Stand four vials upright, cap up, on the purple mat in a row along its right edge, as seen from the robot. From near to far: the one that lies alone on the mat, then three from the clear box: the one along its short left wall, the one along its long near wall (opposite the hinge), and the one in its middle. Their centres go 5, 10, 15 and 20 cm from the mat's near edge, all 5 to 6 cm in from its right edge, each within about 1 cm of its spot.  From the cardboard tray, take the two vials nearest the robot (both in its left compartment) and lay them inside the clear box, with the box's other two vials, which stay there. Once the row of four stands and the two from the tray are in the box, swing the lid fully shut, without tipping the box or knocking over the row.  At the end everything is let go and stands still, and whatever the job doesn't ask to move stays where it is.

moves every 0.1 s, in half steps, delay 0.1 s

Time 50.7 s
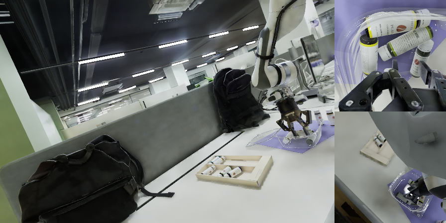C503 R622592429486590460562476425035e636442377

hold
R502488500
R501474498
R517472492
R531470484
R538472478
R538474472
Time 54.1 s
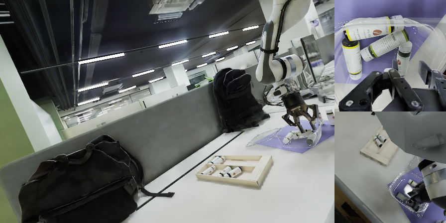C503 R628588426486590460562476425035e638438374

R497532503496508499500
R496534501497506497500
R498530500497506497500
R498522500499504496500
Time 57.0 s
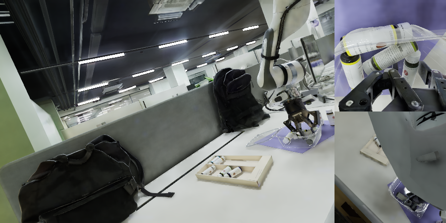C503 R627595426485590459558474423035e638443378

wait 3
R502500500500498500465
R503500497500498500465
R504476501500500500468
R506452507500500502477
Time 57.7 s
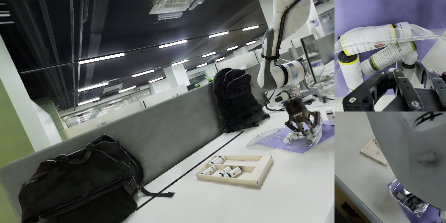C503 R627595425486590458559473423023e638442377

R512406522497506486477
R520364530493512473477
R537338551491522447490
R548330569492530426490
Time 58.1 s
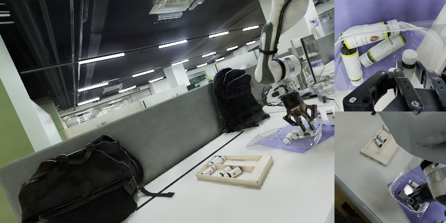C503 R630585427492590457554468422023e636438374

R557356583494534411490
R562386592499538403490
R569430596506538400490
R576462601512538398490
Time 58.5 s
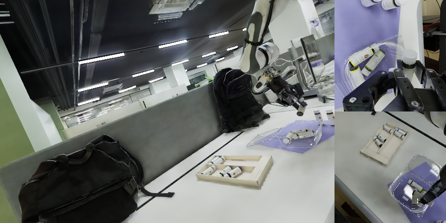C503 R639562437524586456522451416023e627435370

R579496602520536396490
R579518604526532395490
R575544603534528395490
R570562600538522396490
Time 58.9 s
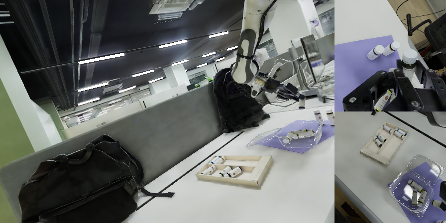C503 R651559449558570458484460410023e617446378

R554586586540516404490
R541606572539510414490
R521600552528506438490
R510588539519504458490
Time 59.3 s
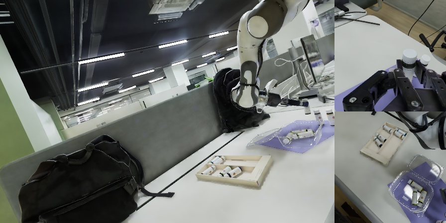C503 R660572459581547464465490407023e607468386

R501560529511502477490
R498538523507504486490
R496518517504504491490
R495512514502504493490
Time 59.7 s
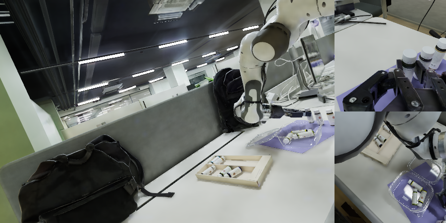C503 R661583461586539467465499406023e605484388

R494510508501504496490
R495510503499506496490
R496510501499506496490
R496508501500506498490
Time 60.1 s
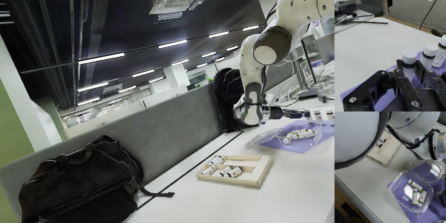C503 R661584463587538468465500406023e605486388

R496508499
R496506499
R496506499
R496508499
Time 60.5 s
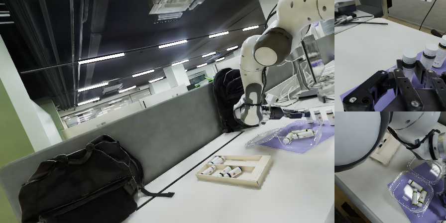C503 R661584463587537467465501407022e605488389

R494508501
R492506500
R492504500
R494500499
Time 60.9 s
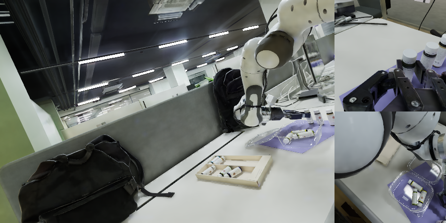C503 R661585463587536466463501407022e606490389

R496500499
hold
hold
hold
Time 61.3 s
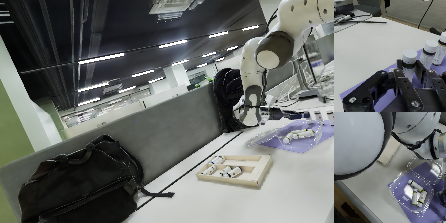C503 R660585463586537466463501407022e606490389

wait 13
R500496500500500500514
R500496500500500500513
R500496500500500500513
R500496500500500500506
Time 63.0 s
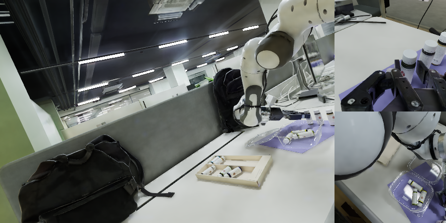C503 R660585463586537465463501407032e606490389

hold
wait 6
R493482504
R485464506
R477440508504500499500
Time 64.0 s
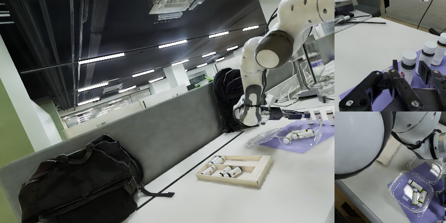C503 R660584463586537465462501407035e606489389

R471424509510502498500
R468412504542516496500
R466406496572528492500
R465418482597542493500
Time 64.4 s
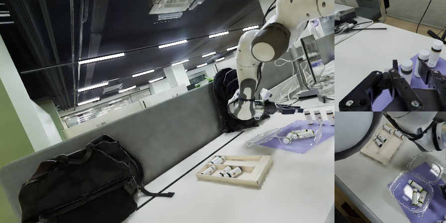C503 R656574465586540467459511409035e604481387

R465434474610548494500
R464454464612556495500
R467470457613560497500
R466482455611566499500
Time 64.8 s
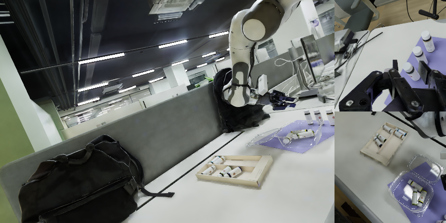C503 R650563463580553471442554439035e600464381

R466488455609568500500
R466494455607574500500
R465496457606578503500
R463500458602582504500
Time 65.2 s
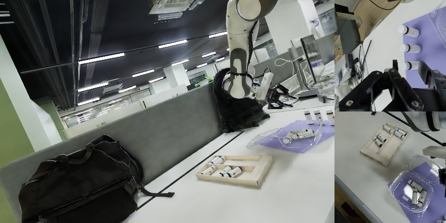C503 R644561457571566477432573498035e597451373

R463502460600586504500
R464506462596590505500
R462510464592592506500e497446445
R462514464588596507500e496454450
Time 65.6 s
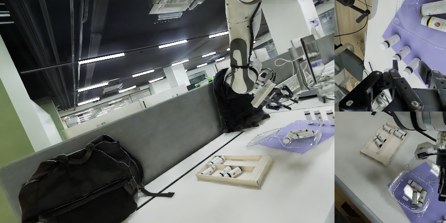C503 R639563450561577482445558560035e594442364

R462518464586598508500
R462524464584602506500
R461530466581606503500
R461540468574604498500
